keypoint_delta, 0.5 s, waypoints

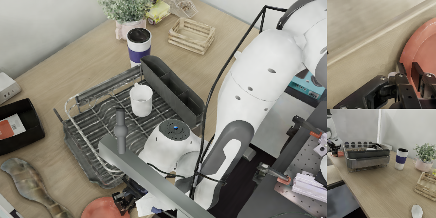R -86 969 415, -36 92 -16, -83 -40 -39, 16. Camera 988, 2 78 63, 100 -2 0

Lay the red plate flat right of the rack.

R571403493491493482519506492
